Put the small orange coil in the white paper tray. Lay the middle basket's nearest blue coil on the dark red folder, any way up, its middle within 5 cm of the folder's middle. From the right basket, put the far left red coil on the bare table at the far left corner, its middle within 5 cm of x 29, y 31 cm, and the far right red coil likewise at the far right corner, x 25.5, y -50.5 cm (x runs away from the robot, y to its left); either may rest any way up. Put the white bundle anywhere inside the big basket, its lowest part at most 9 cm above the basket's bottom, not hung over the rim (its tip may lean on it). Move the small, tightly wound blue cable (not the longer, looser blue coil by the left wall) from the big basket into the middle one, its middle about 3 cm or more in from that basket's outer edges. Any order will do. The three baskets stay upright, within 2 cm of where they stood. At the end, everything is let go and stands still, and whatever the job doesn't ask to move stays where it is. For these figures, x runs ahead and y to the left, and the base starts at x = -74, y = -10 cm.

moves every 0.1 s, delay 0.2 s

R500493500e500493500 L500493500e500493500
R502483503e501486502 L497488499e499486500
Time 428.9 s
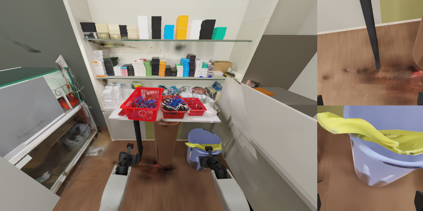C533 R593686359511560579599484499089e579655208 L448685364496561579599514495090e451655212 E500533

R502476504e501480503 L497482500e499480500
R501476502e501478502 L498479500e499478500
R501477501e500477501 L499478500e499477500
R500477500e500477500 L499479499e499477500
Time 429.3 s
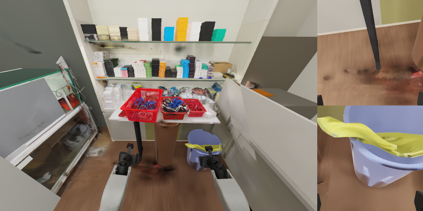C532 R592685360511560579599484499089e578655209 L447683365496561579599514494090e450655213 E500533

R500477501e500477501 L498479499e499477500
R501478500e500478501 L498479499e499477500
R500477500e500478500 L498479500e499477500
R500477500e500478500 L498479500e499477500
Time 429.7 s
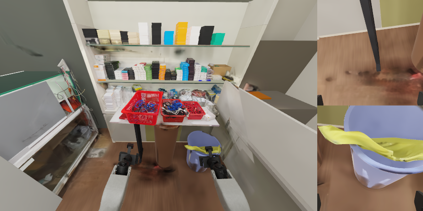C532 R591689366510560579599484500089e579658214 L446687369495561579599514495090e450658217 E500533

R500477501e500477501 L498478500e499477500
R501477501e500477501 L498478500e499477500
R501477501e500477501 L499478500e499477500
R501477500e500478501 L499478500e499478500
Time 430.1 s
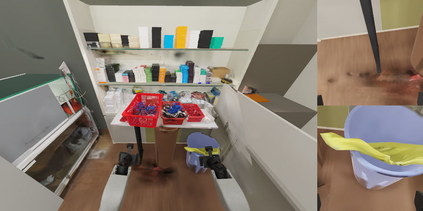C533 R593684364510560579599484500089e581653213 L448682368495561579599514496090e453653216 E500533

R500477500e500478500 L500478500e500478500
R500478500e500478500 L500478499e500478500
R500477501e501477501 L500477500e500477500
R501477501e501477501 L499477500e500477500
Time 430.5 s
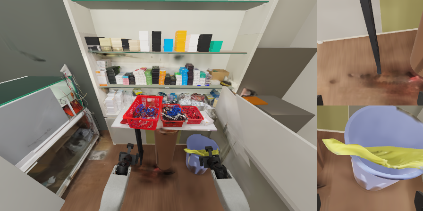C533 R592684362510560579599484500089e580654210 L448683365495561579599514496090e452654213 E500533

R501477501e500477501 L499477500e500477500
R500477500e500477500 L500478500e500477500
R500477500e500477500 L500478500e500477500
R500477500e500477501 L499477500e500477500
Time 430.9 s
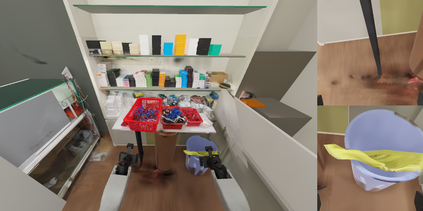C532 R591685357511560579599484498089e576654206 L447683363496561579599514494090e448654211 E500533

R500477501e500478501 L500478500e500478500
R501477501e500478501 L500478500e500478500
R501477501e500478501 L500477500e500478500
R500477500e500477500 L500478499e500477499
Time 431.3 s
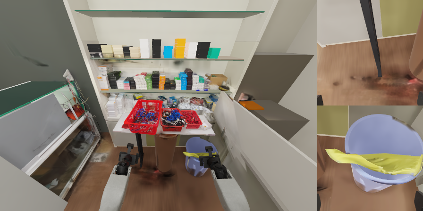C532 R592686360510560579599484499089e579655209 L447684365496561579599514495090e450655213 E500533

R500477500e500477500 L500478500e500477500
R500478500e500477500 L500477500e500477500
R501477500e500477500 L500477500e499477500
R501477500e500477500 L499478500e499477500
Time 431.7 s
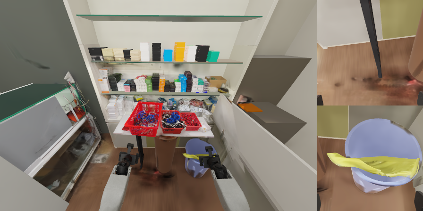C532 R592685363510560579599484500089e580655212 L447683367495561579599514496090e451655215 E500533

R500477500e501477500 L499478500e500478500
R500477501e501478501 L500477500e500478500
R501477501e500478501 L500478499e500478500
R500477500e500477500 L500478500e500477500
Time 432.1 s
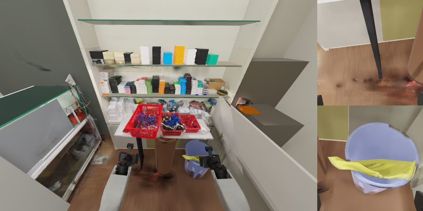C532 R590685363511560579599484499089e576654211 L446683367496561579599514495090e448654215 E500533

R500478500e500477500 L500478500e500477500
R500477500e500477500 L499477500e500477500
R500477501e500477501 L499477500e500477500
R500477501e500477501 L500477500e500477500
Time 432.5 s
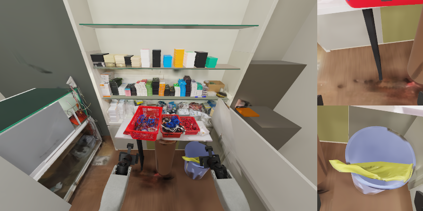C532 R592684361510560579599484500089e580653210 L447682365495561579599514495090e451653213 E500533

R500477500e500478500 L500477500e500478500
R500477500e500478500 L500478500e499478500
R500478500e500478500 L500478500e499478500
R501477500e500477500 L499478500e500477500
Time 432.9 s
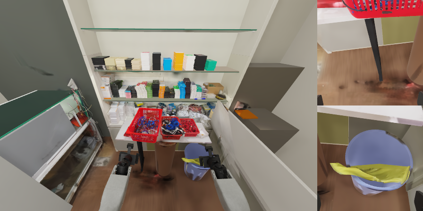C533 R592687362510560579599484500089e580656211 L448685366495561579599514495090e452656214 E500533

R501477500e500477500 L499478500e500477500
R500477500e500477500 L500477500e500477500
R500477501e500477501 L500477500e500477500
R500477501e500477501 L499478500e500477500
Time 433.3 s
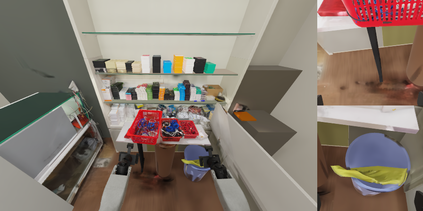C532 R591681363512560579599484498089e575651212 L446680370497561579599514493090e447651218 E500533

R500477500e500477500 L499478500e500477500
R500478500e500478500 L500478499e500478499
R501478500e501478500 L500478499e500478500
R501478500e500478500 L500478500e500478500
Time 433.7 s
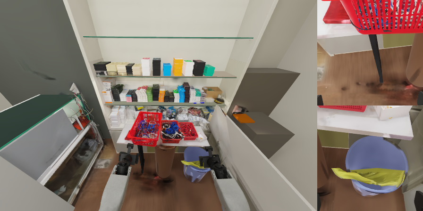C532 R592685365510560579599484500089e581654213 L448683368495561579599514496090e453654216 E500533

R500478500e500477500 L499478500e500477500
R500478500e500477500 L499477500e499477500
R500477500e500477500 L500477500e500477500
R500477500e500477500 L500477500e500477500
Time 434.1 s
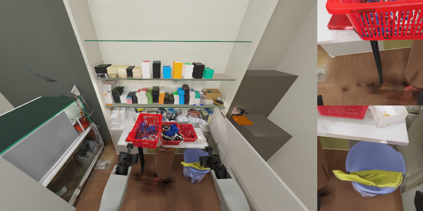C532 R590685361509560579599484501089e580655209 L445683362494561579599514497090e451655210 E500533

R500477500e500477500 L500478500e500477500
R500478500e500478500 L500478500e500477500
R501478500e500478500 L500477500e500478500
R500483500e500484500 L500484500e500484500
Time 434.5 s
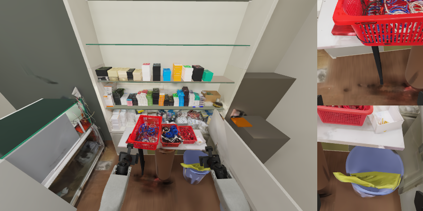C532 R592684361510560579599484499089e579653210 L447682365495561579599514495090e451654213 E500533

R500490500e500490500 L499491500e499490500
R500496500e500495500 L500496500e500495500
Re500497500 L499498500e500497500
Re500497500 Le500497500
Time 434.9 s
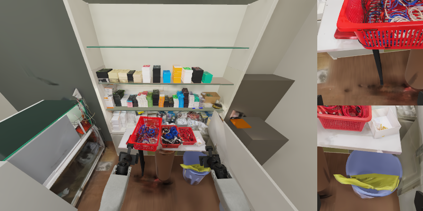C533 R591690365510560579599484500089e579660214 L446689369495561579599514495090e450660217 E500535

Re500497500 Le500497499
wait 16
L501498500
hold
hold
E501635
E501635
E500590
E500521
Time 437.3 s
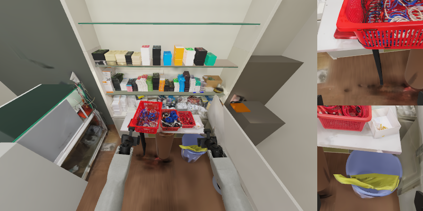C541 R591684362510560579599484500089e579655210 L447683365495561579599514495090e451655213 E500547

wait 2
B505500501
B510499501
B515499500
B519499500
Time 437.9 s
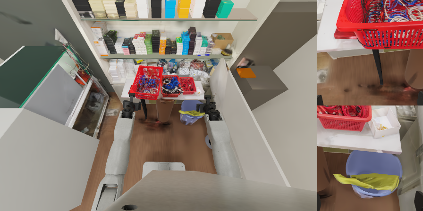C560 R588682362510560579599484500089e576653211 L444681365495561579599514496090e448653213 E500560

B520498500
B520498500
B520498500
B520498500
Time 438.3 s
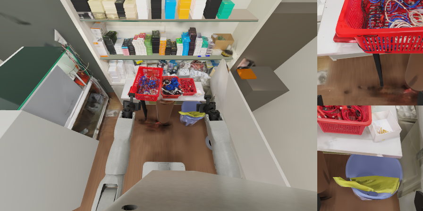C559 R589680364510560579599484499089e577650213 L445679368495561579599514495090e448650216 E500560

B520498500
B520498500
B520498500
B520498500
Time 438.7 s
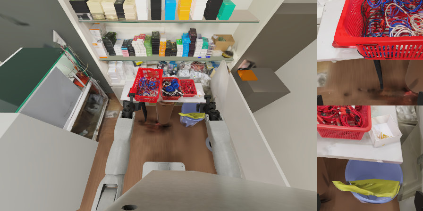C560 R593681358511560579599484499089e580651206 L449680363496561579599514494090e451651211 E500560

B520497500
B520497500
B520497500
B520498500
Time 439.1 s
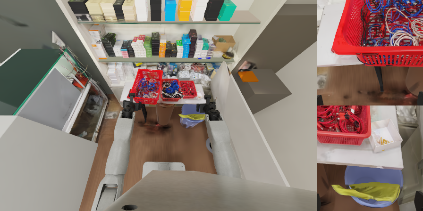C560 R590679357510560579599484500089e578650206 L446678360495561579599514495090e450650208 E500560

B520498500
B520498500
B520498500
B520498500
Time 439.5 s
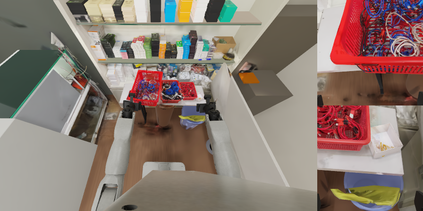C559 R588679360510560579599484500089e576649209 L444678364495561579599514495090e448649212 E500560

B520498500
B520497500
B520497500
B520497500
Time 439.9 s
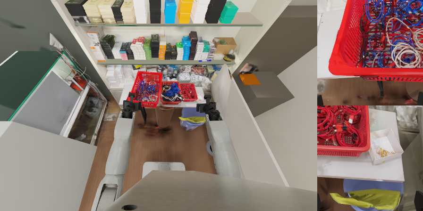C560 R591679362510560579599484499089e579649211 L447678367496561579599514495090e450650215 E500560

B520498500
B520498500
B520498500
B520498500
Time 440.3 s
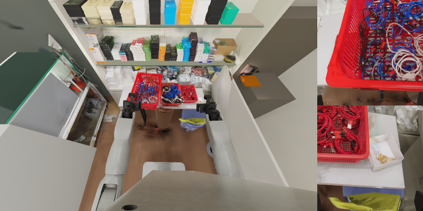C559 R589678362510560579599484499089e575648211 L444677367496561579599514495090e447648215 E500560

B520498500
B520498500
B520497500
B520497500
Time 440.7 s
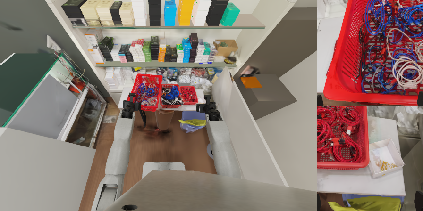C560 R591680359511560579599484499089e578650207 L447679363496561579599514494090e450650211 E500560

B520497500
B520498500
B520498500
B520498500
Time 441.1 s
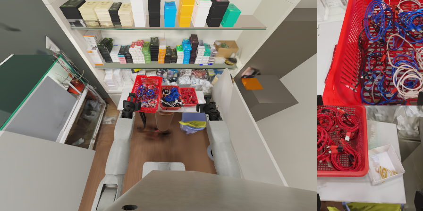C559 R591679360511560579599484498089e577650208 L447678365496561579599514494090e448650213 E500560

B520498500
B520498500
B520498500
B520497500
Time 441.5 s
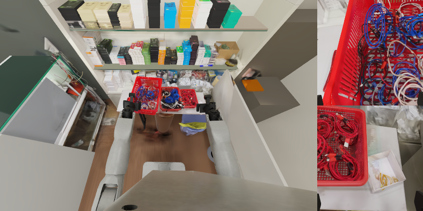C560 R594678358510560579599484499089e581648207 L450677363496561579599514495090e453649211 E500560

B520497500
B520497500
B520498500
B520498500
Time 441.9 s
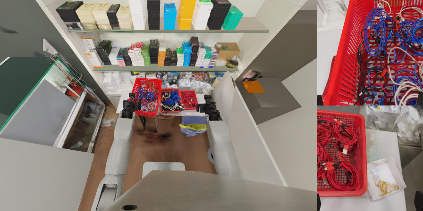C559 R591679361510560579599484499089e578649210 L447678366496561579599514494090e449650214 E500560

B520498500
B520498500
B520498500
B520498500
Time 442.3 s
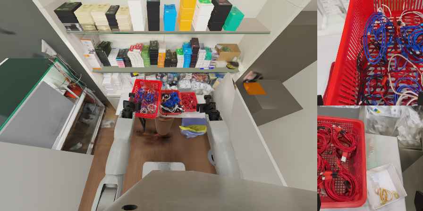C560 R593683362510560579599484500089e582653210 L449682365495561579599514495090e454653213 E500560

B520497500
B520497500
B520497500
B520498500
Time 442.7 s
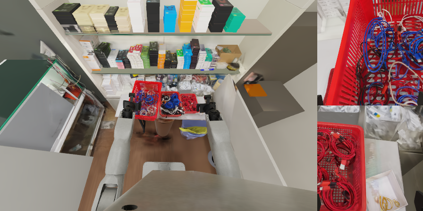C559 R591677360511560579599484498089e577648209 L447676366496561579599514494090e448648214 E500560

B520498500
B520498500
B520498500
B520498500
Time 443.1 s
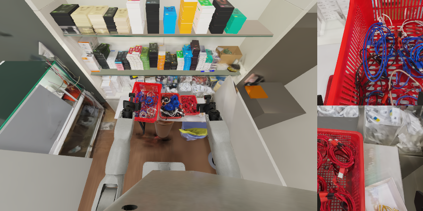C560 R591682363509560579599484500089e580652211 L447681365495561579599514496090e452652214 E500560

B520497500
B520497500
B520497500
B520498500
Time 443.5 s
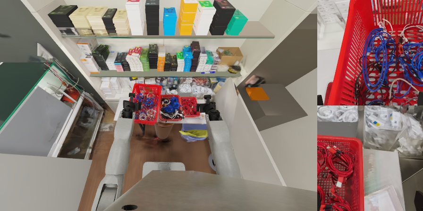C559 R595680360511560579599484499089e582650209 L451679365496561579599514494090e453651213 E500560

B520498500
B520498500
B520498500
B520498500
